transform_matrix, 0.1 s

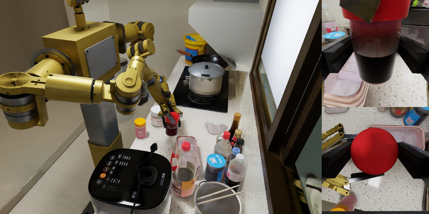R 393 6 230, 45 15 -88, 33 -94 1, 70. L 392 -3 180, 44 -88 -18, -89 -45 0, 65. Camera 626 -814 873, -28 78 -56, 94 34 0
right matrix: 0.830 0.328 0.452 0.393 0.292 -0.945 0.149 0.006 0.476 0.008 -0.880 0.230; gripper: 0.070
left matrix: 0.078 -0.894 0.442 0.392 -0.158 -0.448 -0.880 -0.003 0.984 -0.001 -0.176 0.180; gripper: 0.065

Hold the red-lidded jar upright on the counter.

right matrix: 0.774 0.472 0.423 0.394 0.419 -0.882 0.218 0.005 0.475 0.008 -0.880 0.230; gripper: 0.029
left matrix: 0.078 -0.894 0.441 0.392 -0.159 -0.448 -0.880 -0.003 0.984 -0.001 -0.177 0.180; gripper: 0.024
